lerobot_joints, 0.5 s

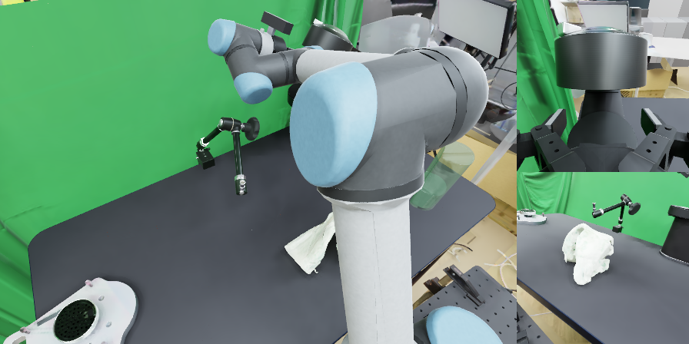R joints -186 -59 80 -136 -152 62, 710 -164 359, 10 -90 -42, -99 -11 0, 85. Camera 57 334 748, 60 -32 -73, -47 -88 0
{"j1.pos": -186.4, "j2.pos": -59.4, "j3.pos": 79.9, "j4.pos": -135.8, "j5.pos": -152.1, "j6.pos": 61.7, "grip.pos": 100}

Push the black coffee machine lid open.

{"j1.pos": -181.0, "j2.pos": -64.3, "j3.pos": 85.2, "j4.pos": -126.5, "j5.pos": -154.0, "j6.pos": 72.6, "grip.pos": 100}
